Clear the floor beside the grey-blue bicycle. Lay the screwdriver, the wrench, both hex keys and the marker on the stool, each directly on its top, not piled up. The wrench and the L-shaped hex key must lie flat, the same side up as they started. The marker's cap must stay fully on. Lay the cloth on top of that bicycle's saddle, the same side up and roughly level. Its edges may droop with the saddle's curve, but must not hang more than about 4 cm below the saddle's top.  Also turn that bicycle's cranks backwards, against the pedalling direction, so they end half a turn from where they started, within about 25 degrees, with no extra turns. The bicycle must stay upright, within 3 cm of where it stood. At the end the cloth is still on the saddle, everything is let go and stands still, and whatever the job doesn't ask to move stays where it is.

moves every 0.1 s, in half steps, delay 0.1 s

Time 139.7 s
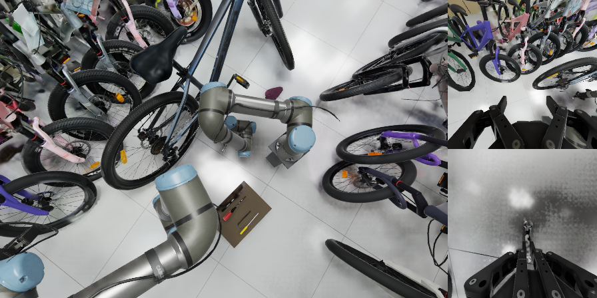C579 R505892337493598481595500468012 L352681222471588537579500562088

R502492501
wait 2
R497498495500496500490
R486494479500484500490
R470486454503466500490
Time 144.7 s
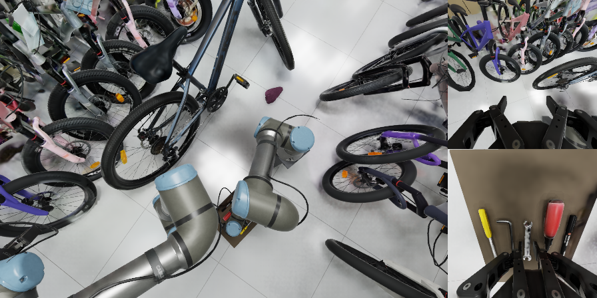C579 R526869220515598514430500572028 L352681222471588537579500562088

R500466500500500500539
R499478502500500500537
R500490500500500500523
R500500503500500500510
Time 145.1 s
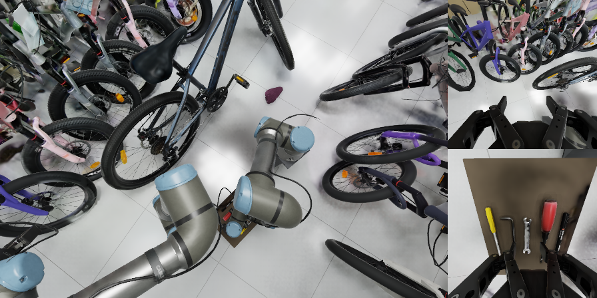C579 R526864220515598515430500572062 L352681222471588537579500562088

hold
hold
hold
R488492506500502500500
R457472525497510500500
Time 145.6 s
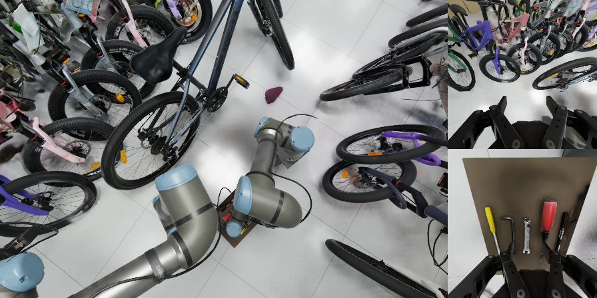C579 R526864220515598514430500572066 L352681222471588537579500562088

R415440556492520504500
R380412594489532507500
R360392629488538509500
R357382665489544511500
